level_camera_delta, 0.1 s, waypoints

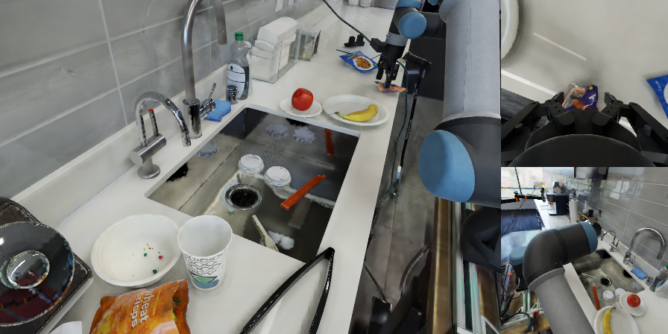R 558 481 1208, 0 100 1, 1 -1 100, 85. Camera 512, 3 61 79, 100 -5 0

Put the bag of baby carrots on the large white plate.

R498515496499499500499
